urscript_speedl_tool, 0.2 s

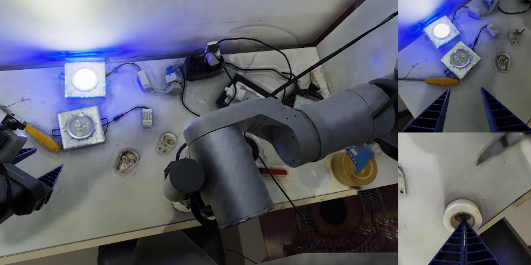R 78 591 9, 1 100 -4, 82 -3 -57, 4. L -183 528 71, 32 78 54, 86 0 -51, 54. Camera 623, 16 96 24, 99 -17 0

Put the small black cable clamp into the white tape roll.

speedl(in_tool([0.002, -0.001, 0.012, 0.00, 0.00, 0.00]), a=5) # right
rq_move(213) # right
speedl(in_tool([0.000, 0.000, 0.000, 0.00, 0.00, 0.00]), a=5) # left
rq_move(121) # left
